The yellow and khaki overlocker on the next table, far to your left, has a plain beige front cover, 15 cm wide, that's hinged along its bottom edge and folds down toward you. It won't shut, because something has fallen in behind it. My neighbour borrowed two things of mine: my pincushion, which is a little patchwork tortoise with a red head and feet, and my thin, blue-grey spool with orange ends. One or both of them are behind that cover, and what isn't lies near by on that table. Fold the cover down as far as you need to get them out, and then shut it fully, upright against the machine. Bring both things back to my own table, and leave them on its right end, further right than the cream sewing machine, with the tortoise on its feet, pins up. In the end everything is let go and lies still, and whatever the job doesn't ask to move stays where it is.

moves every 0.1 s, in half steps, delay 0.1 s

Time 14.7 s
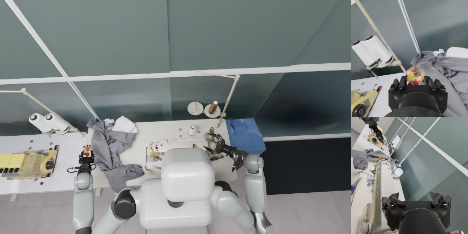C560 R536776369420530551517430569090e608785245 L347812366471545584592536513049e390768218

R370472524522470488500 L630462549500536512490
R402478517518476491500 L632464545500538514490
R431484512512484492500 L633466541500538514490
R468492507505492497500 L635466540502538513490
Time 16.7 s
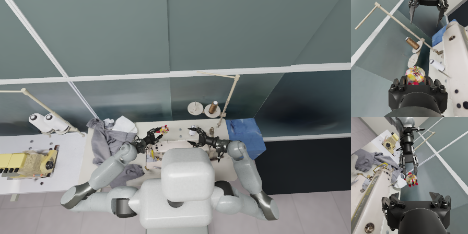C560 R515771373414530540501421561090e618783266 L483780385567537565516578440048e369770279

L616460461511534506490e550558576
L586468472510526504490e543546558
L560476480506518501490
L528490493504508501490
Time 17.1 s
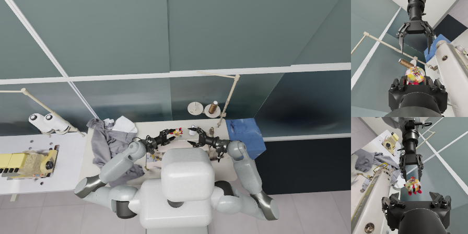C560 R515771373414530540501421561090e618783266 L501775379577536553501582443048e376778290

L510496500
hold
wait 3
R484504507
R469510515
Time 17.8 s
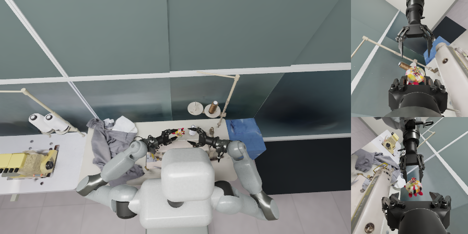C560 R514771374414530541501420561090e618784268 L503774379577535553501583444048e377779292

R463514516
R463512516
R465510516
R467510517
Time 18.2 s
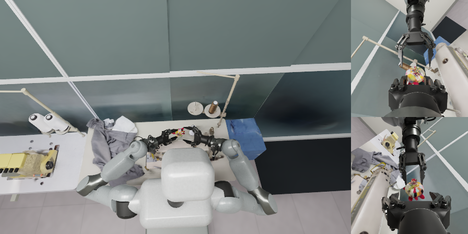C560 R506774377414530540501421561090e617785273 L503774379577535553501583444048e378779292

R480506509502500500460
R493500503502502500460
R500500500500502500460
R500500498500500500460
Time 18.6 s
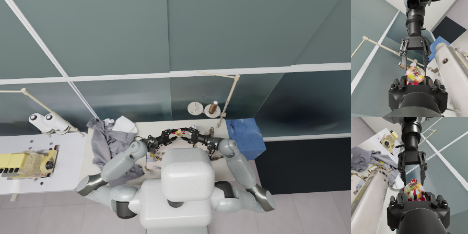C560 R504775378414530541501420560049e617786276 L503774379577535553501583444048e378779292

R500500500500500500460
R500500500500500500460
R500500500500500500460
hold
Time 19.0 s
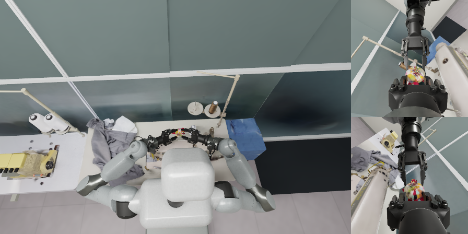C560 R504775378414530541501420560048e617786276 L503774379577535553501583444048e378779292

hold
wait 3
L500500498500500500539
L500500498500500500539
L500500498500500500533
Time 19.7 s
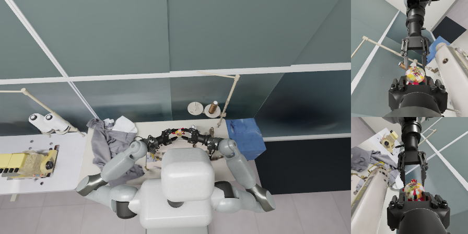C560 R504775378414530541501420560048e617786276 L503774379578535553501583444072e378779292

L500500500500498500514
hold
hold
hold
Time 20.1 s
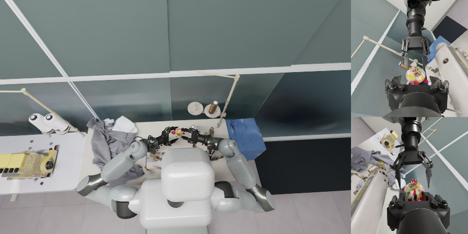C560 R504775378414530541501420560048e617786275 L503774379577535553501583444086e376777290

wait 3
L482492489
L462484475
R521504494496504501490 L427484487498492500500
R545506488493510503490 L402490503494482497500
R583512478489518506490 L384508535493470495500
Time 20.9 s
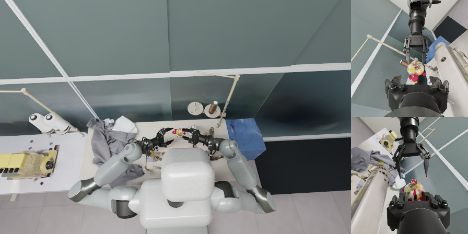C560 R508775378415530543504421561048e616785268 L489771377575535557507581442086e370770280

R611516469484522509490 L379522556491462494500e477462431
R632522466480526511490 L373532563487460494500e490476443
R638522467480530511490 L371528563487460492500
R642520468480530511490 L367526554489458492500
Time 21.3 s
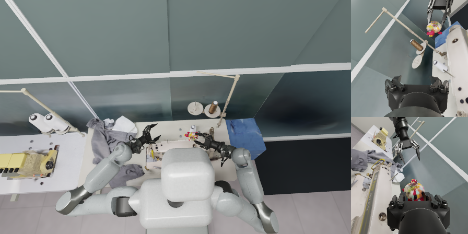C560 R532777371421529553520430569048e611783246 L465775388559535573528576441086e365762267

R642520466480530513490 L365524541489456492500
R639528471480532513490e437496418 L364524525490456490500
R635536473480532511490e443494431 L361522516492456488500e522526433
R623548481480534513490 L359520506492454486500e537550429
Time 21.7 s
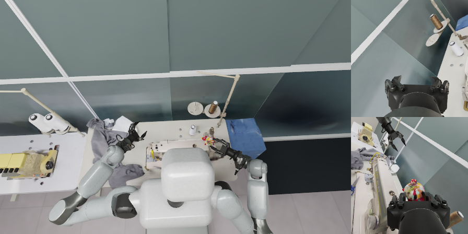C560 R559782365430531564540442572048e600781229 L437780395536537586551569449086e366760255

R614562485477534514490 L356518499492452486500
R599580491475534516490 L359518496494454487500
R592592496475536514490 L359518494496456485500
R581608502475538516490 L358522489496456485500
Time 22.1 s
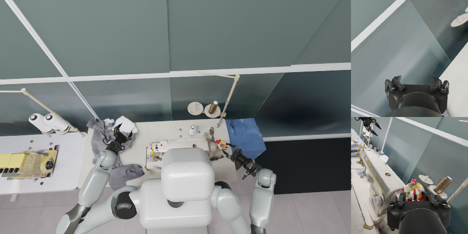C560 R580797363444537574562459567048e593781222 L408784394510539592573560467086e374770243

R570618506475538518490 L358524487496456485500
R561624509475536518490 L360524486498458486500
R557624512475536518490 L359524484500458486500
R539626519475538518490 L360526478501456484490
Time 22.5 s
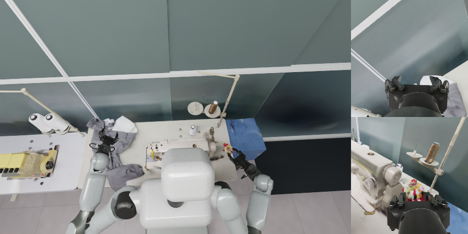C560 R595822365461546580583479553048e587784221 L379789391486540590585552491086e382777238

R522628524475538516490 L361528472501456484490e522522492
R499620528477532516490 L364528466502456486465e508502489
R489614530479530517490 L363530460502456486470
R488582524488520512490 L368534455504458487460
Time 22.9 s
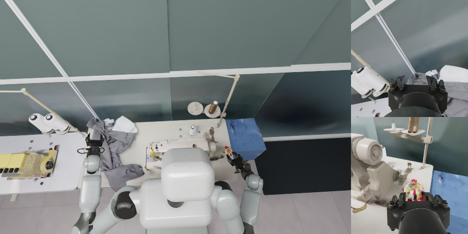C560 R598847370476557579595496531048e582791225 L351794384462541583589541520053e386781236

R489554516495512507490 L367534450504458489468
R499540508498506502490 L373536445505456485460e502502498
R495534503e514496502 L374532442506454487472e503506505
R500520500e521490498 L377532436508456489487
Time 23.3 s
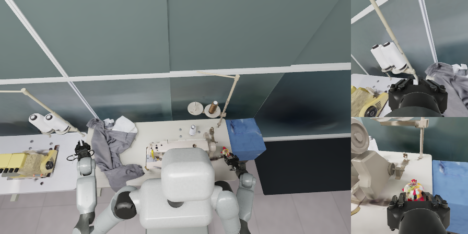C560 R597856373479558579597500526048e579795229 L325801372441543569581532549000e388783236

R499508496 L380536432508456487500
R500500500500500500539 L381538426510454488500
R500500500500500500539 L385536423512454488500e507516519
R500500500500500500533e517490497 L390540418512452488500e499508518
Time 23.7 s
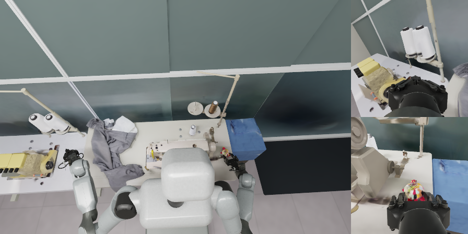C560 R597857372479558578596500526073e581794228 L301809357426544550563520575000e392790240

R500500500500500500513e519488497 L391538412510452492500
L400542411514452492500
L405546404516450491500
R504480489 L407548403516450491500e492506533
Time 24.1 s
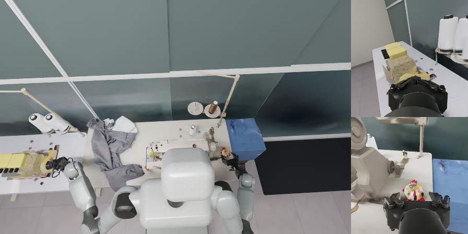C560 R597857372479558578596500526086e582792227 L280817338415545525533510594000e393793247

R506462475 L407546403516450493500e482498535
R513438460 L417562429507464495500
R515424450e509446447 L430582459507478495500
R516408446e510436443 L451574479503490496500
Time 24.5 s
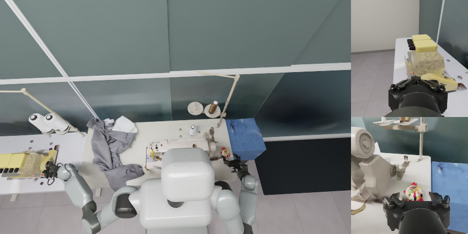C560 R598846366478557579597501526086e583786221 L264829324412547507508500600000e392794254

R514400444 L468558488
R511418457 L482526499
R509444469 L492508499
R505474483 L496496501
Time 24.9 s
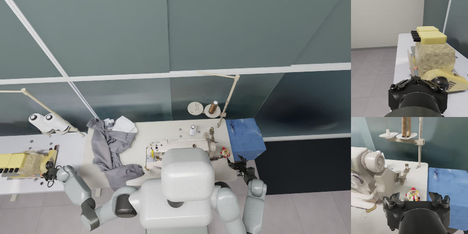C560 R600829357478558579596500527086e583777213 L260837323413548505506501600000e390794258

R501492494e510482492 L496496501
Re511486496 L496496501
L498496502
hold
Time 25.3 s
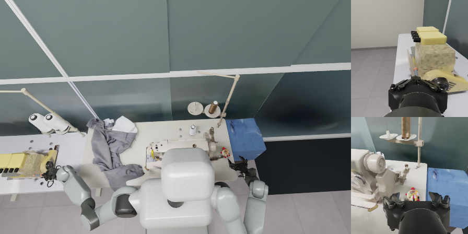C560 R601829356479558578597500526086e583775211 L259836323412548505506500600000e390793258

hold
hold
hold
hold
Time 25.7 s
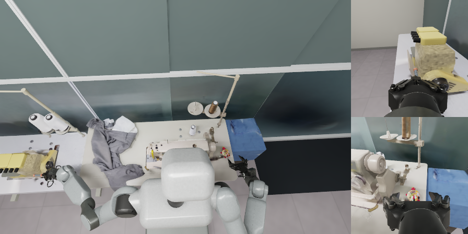C560 R600828356479558578596500526086e583775211 L259836323412548505506500600000e389793259

hold
L479504502
L460508507500496500500
L457510503
L465514502
L467514494
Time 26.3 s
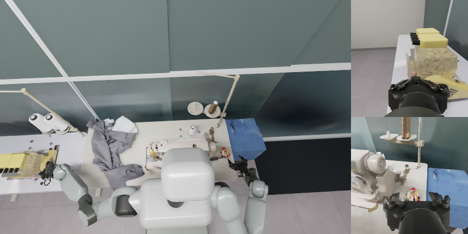C560 R600828356479558578596500526086e584774211 L252837325412548504505500600000e385790264

L467512494
L471512491
L476514486
L487518467
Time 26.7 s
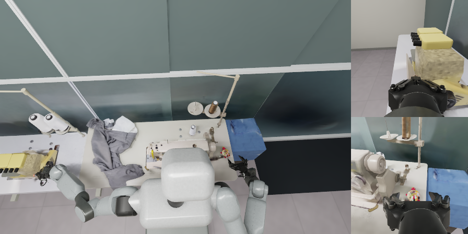C560 R600828356479558578596500526086e584774211 L245839324412548504505500600000e382788267

L498520451
L503526446
L507530450
L506536452
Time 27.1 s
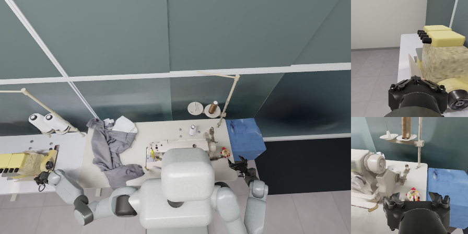C560 R600828356479558578596500526086e584774211 L245842315412547504505500600000e383788263

L506538454
L506546456
L505550458
L506552465
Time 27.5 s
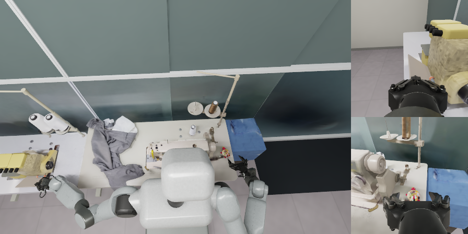C560 R600828356479558578596500526086e584774211 L245849307412547504505500600000e384789260

L505550468e511512508
L522524488498498500514
L538498503500498498508
L539478533509502495517
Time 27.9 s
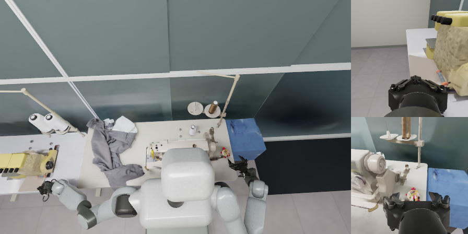C560 R600828356479558578596500526086e584774211 L250855304412548503504501600008e387791259

L534472549517500493511
L522482563526500490520
L512492571533500487515
L506496556528500489516
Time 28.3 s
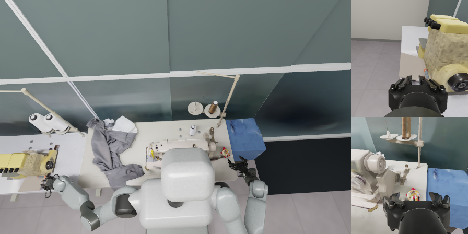C560 R600828356479558578596500526086e584774211 L254851316416553512504484599029e390794259

L505500539520500489509
L505508515509498493505
L501504504
L500504498
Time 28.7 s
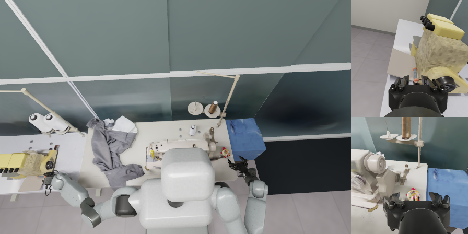C560 R600828356479558578596500526086e584774211 L254850322418555517503475597038e390794262

L503506496
L502504498
L502504498
L502504498
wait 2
